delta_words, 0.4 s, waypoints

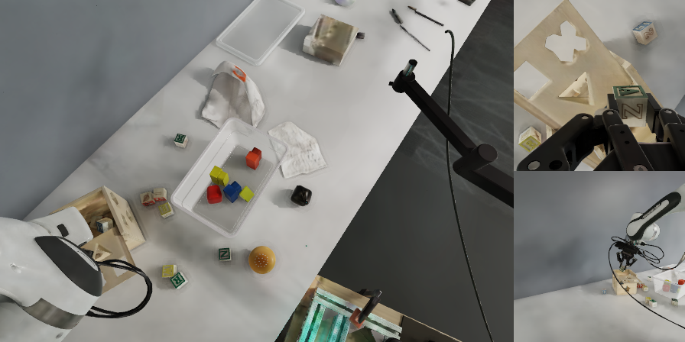R -403 645 76, -27 96 12, -95 -29 13, 30. Camera 845, 0 93 38, 100 0 0

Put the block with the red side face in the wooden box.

R left 24 down 51 away 85 tipaway 3 ccw 4 tipleft 2 close 30
